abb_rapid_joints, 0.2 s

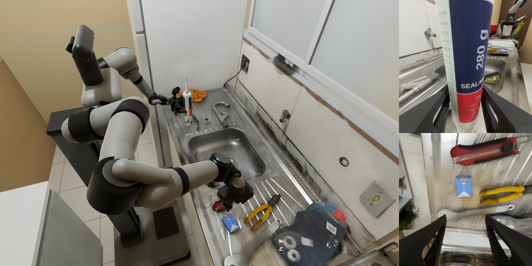R joints -16 102 -28 -133 -10 16 -62, 354 -366 149, 3 -12 -99, 98 18 1, 61. L joints -16 68 -64 -75 73 -66 -59, 356 266 112, 51 -86 0, -86 -51 -2, 44. Camera 127 -670 854, 22 68 -70, 95 -30 0
T_ROB_R: MoveAbsJ [-16.4,101.7,-27.9,-133.2,-10.3,16.4,-62.2], vmax, fine, tool0;
T_ROB_R: g_MoveTo 61.3;
T_ROB_L: MoveAbsJ [-15.8,68.1,-64.2,-74.8,72.6,-65.7,-59.2], vmax, fine, tool0;
T_ROB_L: g_MoveTo 44.4;

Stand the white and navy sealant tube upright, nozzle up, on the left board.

T_ROB_R: g_MoveTo 61.9;
T_ROB_L: MoveAbsJ [-15.3,67.7,-64.0,-74.4,72.9,-65.3,-60.0], vmax, fine, tool0;
T_ROB_L: g_MoveTo 80.1;
